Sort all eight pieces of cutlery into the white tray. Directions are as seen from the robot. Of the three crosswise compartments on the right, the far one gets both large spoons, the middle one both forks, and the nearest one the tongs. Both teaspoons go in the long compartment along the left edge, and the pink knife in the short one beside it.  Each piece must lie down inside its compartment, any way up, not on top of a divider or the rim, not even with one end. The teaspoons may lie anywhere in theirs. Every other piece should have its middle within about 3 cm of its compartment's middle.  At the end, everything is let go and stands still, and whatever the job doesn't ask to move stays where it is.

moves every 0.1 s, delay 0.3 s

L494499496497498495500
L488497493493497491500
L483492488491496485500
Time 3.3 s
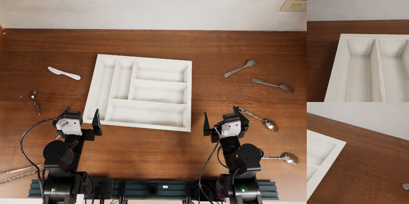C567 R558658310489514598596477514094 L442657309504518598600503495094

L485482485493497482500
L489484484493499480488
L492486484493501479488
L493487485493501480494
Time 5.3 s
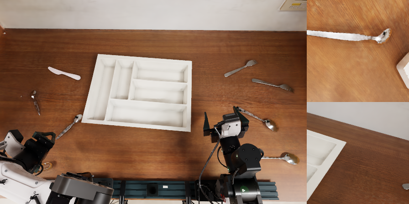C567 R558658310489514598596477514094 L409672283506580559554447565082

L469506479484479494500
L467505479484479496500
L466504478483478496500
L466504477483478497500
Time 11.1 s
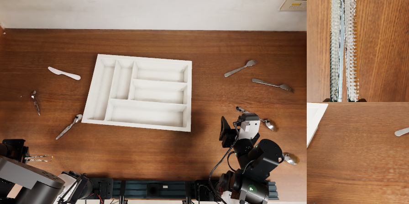C567 R569663305495538593600502505059 L391680271498600502500498600015

R508487495495501509500 L517487529503519504490
R507486497497500506500 L513490523503515503490
R507486498497500506500 L517491522502516503490
R509487496495501507500 L523493524502520502490
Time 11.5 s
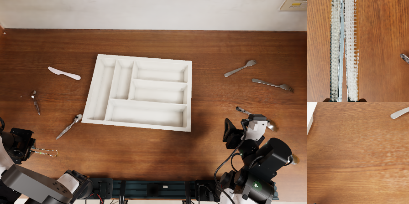C567 R573665303496545589599513498059 L398674279496600503518497598015

R508487498497501505500 L518494519501516502490
R510487499497501504500 L520495518501517502490
R512489497495502506500 L525496521501520501490
R511489499497502504500 L520496516501516501490
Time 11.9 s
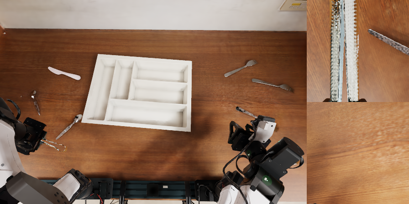C567 R577666300496554584597524490059 L405672286496600506537496593015

R512489500497502504500 L522496516501517501490
R514490498495504505500 L527496520501520501490
R512489500497503503500 L521496516501517501490
R515491499497504503500 L522496516501517501490
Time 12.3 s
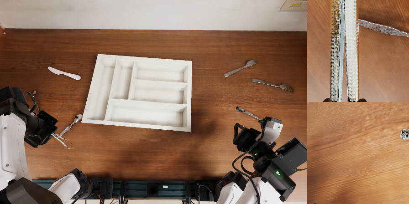C567 R580668297495561579593531481059 L413672292497600507553496585015

R518493497494506504500 L527496520501520501490
R515493499496505502500 L521495517501517501490
R517494498495506502500 L522495518501518502490
R520495496493508503500 L526493523502521502490
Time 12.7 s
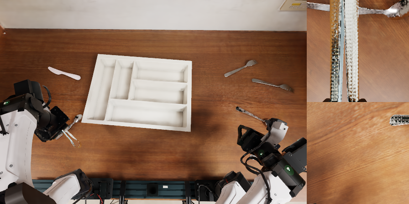C567 R583669295494567574588538472059 L422672296499600507568496573015

R518494498494507502500 L520492521502517502490
R520496497493508502500 L521491522503517502490
R522497495491511504500 L526491525503520502490
R519495497494509503500 L520492522503517502490
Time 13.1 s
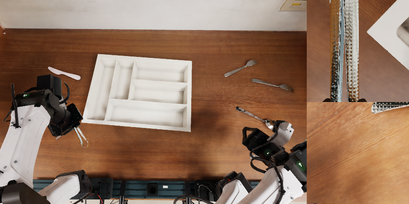C567 R587671293495573568583541463059 L431673299501600505582497558015

R520496496493510503500 L522493522503518502490
R522498495491512503500 L528493524504521502490
R527498494490515503500 L537494528503526501490
R527500492488516504500 L538495527502527501490
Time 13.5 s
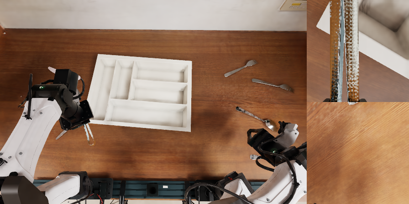C567 R591673291495579561577542452059 L439673303501600504591497542015

R525500493489515504500 L539495526503524501490
R524497494491514502500 L541495525503521501490
R522497495492513501500 L542494525503519500490
R518495497495510500500 L531494521504514500490
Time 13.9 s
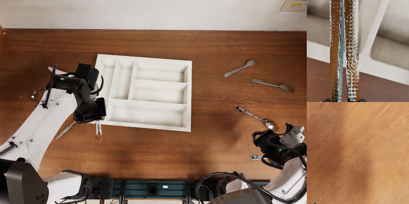C567 R597675288496585552567541438059 L451674307502600502598498518015

R517496497495509500500 L531494519504513500490
R518496497494510500500 L536493519504514500490
R520496497493511501500 L544493521504517500490
R518495498495509500500 L533494517503513500490
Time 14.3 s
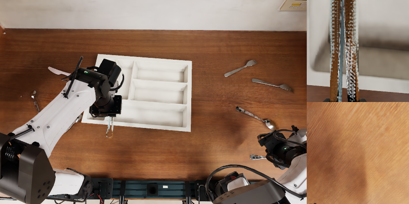C567 R600677286498590544558537427059 L463674311502600501600498499015

R518495498495509500500 L533493516503513500490
R519495497494510499500 L537493516503515500490
R521496496493512500500 L544493516503518500490
R518495497495510499500 L533495512503514500490
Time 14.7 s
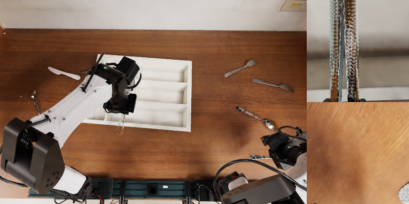C567 R603678284498592539551534421059 L474674314503600501599498486015

R520496496493512499500 L527503511503514500490
R524497495491515499500 L525510511503516501490
R528498493489517499500 L520509510503537502490
R528498492489518499500 L513503509504557502490
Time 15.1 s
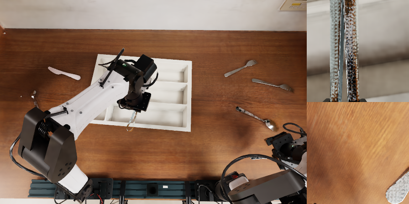C567 R606679283499595532544529415059 L486673317503600502596497472015

R528497491488519498500 L508495510506571502490
R529497491488520498500 L507493511506579502490
R524510489487520498500 L507494511506583502490
R517523487486520498500 L507494510506585502490
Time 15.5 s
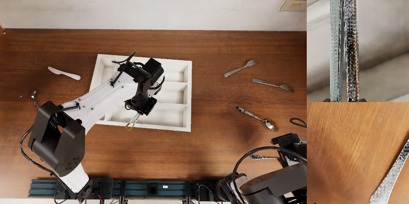C567 R612681280501598521529520406059 L490678316502600500580498440015

R515530488487519498500 L504510508504562502490
R511534487488518499500 L503524507503538501490
R506524491491512499500 L500524503501520502490
R503519494494507499500 L495529495497510504490
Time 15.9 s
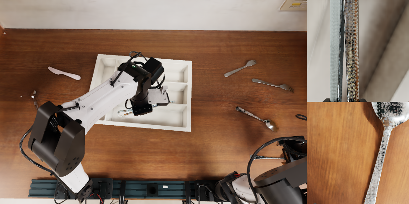C567 R619686277504600509510508401059 L490677317503600501517501401015

R503515497497504498500 L496527497497506503490
R502517498498502499500 L496527498497504502490
R500514498 L496524498497503502490
R501512498 L498519498498502502490
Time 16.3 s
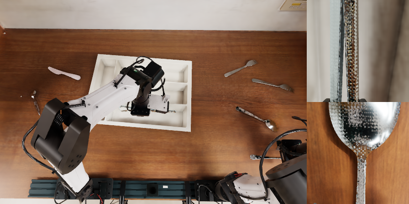C567 R621693275506600502499502400059 L491683318502600503495503400015

R501510498 L499516499
R501510498498501500500 L499515499
R501509498 L498514499498501501490
R501509498498502499500 L498514499
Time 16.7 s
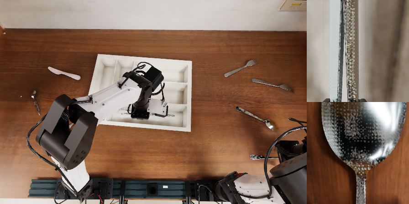C567 R622697275507600501498501400059 L490690317501600500493501400015

R501508498 L499514500
R501508498 L499514499
R500507498 L499511499
R500505498 L499508500
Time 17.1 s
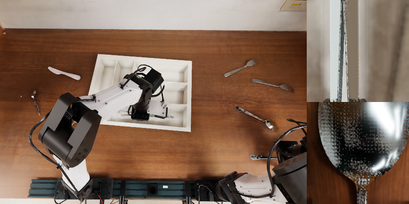C567 R622699275507600501497502400059 L490693317500600500493500400015

R499504498 L499506501
R499504498 L499505501
R499504498 L499505501
R499504498 L499505501
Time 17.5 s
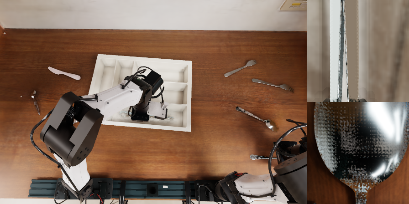C567 R623701275508600501496501400059 L489695316500600499493499400015

R499504498 L499504500
R499504498 L499502500
R499503498
R499503498
R499503498
R499503498
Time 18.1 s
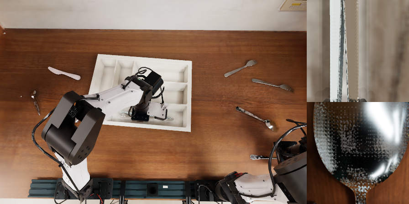C567 R623701275508600501496501400059 L489697316499600499492499400015

R499503498
R499503498
R499506498
R499508498
R499508498499500501460 L500500500499500501524
R498508498499500501460 L500500500499500501524
R494508497499500503463 L501499501500500500517
R492508496498500503480 L502497502
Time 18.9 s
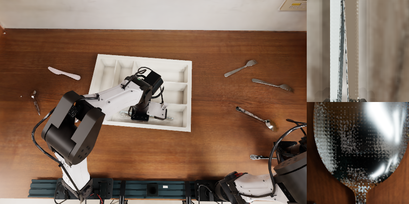C567 R623701275509600501496501400048 L489697317499600499492499400017

R491508494497500504493 L501497501
R491508494497500504493 L501497501
R492508494497500504493 L501497502
R498491499499499500493 L505482508504500498500
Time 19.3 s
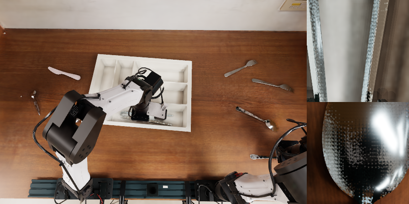C567 R625700276511599502496503400008 L489697316499600498492498400037

R505474503501499497493 L509467513507500496500
R498460509502494497493 L509454512507500496500
R497446520504488495493 L507445509507500496500
R496444529506484493493 L501452507506498496500
R493449531506483493493 L496462506505496497500
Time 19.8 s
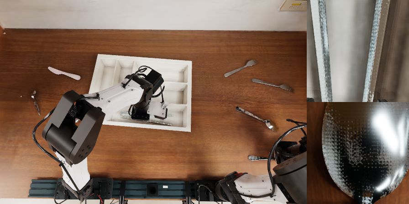C567 R621699274507600499496500400008 L489694317499600498492498400037

R487455529505484495493 L491470504504495498500
R492464523505488496493 L493477504503495498500
R491465524506488496493 L490484502503494498500
R486465526506487497493 L486491498502493499500
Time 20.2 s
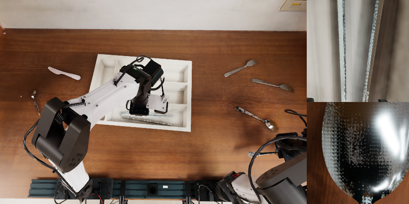C567 R616686280508600501511500401008 L489682318500600500493500400037

R480461531506485497493 L481496493501492499500
R487467527507489496493 L484499490500494500500
R484475528507487497493 L481499490500493500519
R478481529507483498493 L478498492501491500519
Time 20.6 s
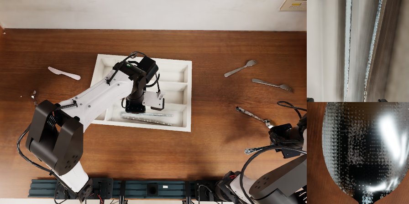C567 R609679285506600501525499403008 L485679319501600501498501400037

R471485533506482500493 L477497493501490499509
R469486534505484500493 L480497495502491499500
R468488535505486501493 L483498495502492499500
R478489528504491501493 L488498495501494499500
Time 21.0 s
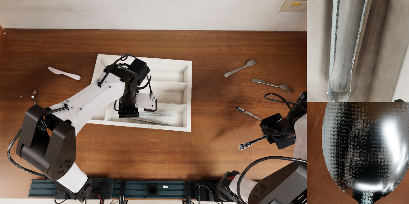C567 R601676292507600503541500409008 L478679316500600499505499400056

R477490527504492502493 L487498495501494499500
R473488531505490502493 L485499495501493499500
R467488535505488502493 L483499493501492500500
R476488529505492502493 L488498495502494499500
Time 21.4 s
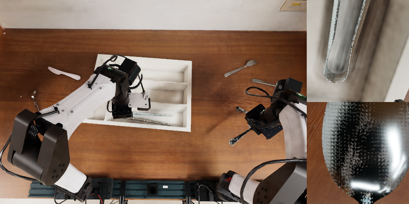C567 R592676299505600504555500417008 L473679316500600500511500401056

R476488529506492502493 L488498495502494499500
R472488532506490502493 L486498495502493499500
R465487536506488502493 L483499494501492500500
R474488530506491502493 L488499495501494500500
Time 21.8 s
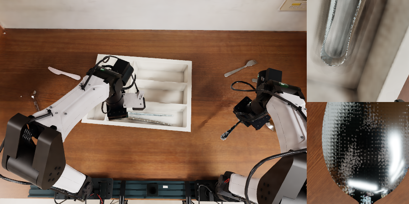C567 R583677306503600503565501424008 L469679315500600500517500401056

R474487530506491502493 L488499495501494500500
R471487532506490502493 L485499494501493500500
R464487536506487502493 L482499493501492500500
R473488528506491502493 L487499494501494500500
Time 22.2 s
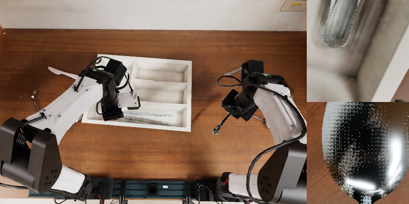C567 R573677314502600505575502434008 L464679314500600500523500403056

R473488529506491502493 L487500494501494500500
R470487531505489503493 L486500493501494500500
R463487536505487503493 L483500493501493500500
R471487527505490503493 L488499495502495500500
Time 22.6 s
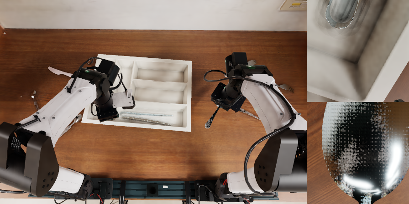C567 R565677322501600506583503444008 L460679314500600500529500404056

R471488526505489502493 L487499495502494500500
R468487529505487502493 L486500494501494500500
R461488533505484502493 L483500493501493500500
R471488524504487502493 L488500494501495500500
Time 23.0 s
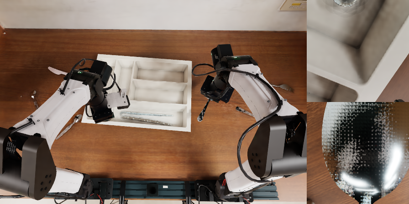C567 R556676330500600508588504453008 L455679313500600500535500406056

R472488524504487502493 L488500494501495500500
R469487527504486503493 L486500494501495500500
R461487532504484503493 L483500493501494500500
R470488523503487502493 L488500494501496500500
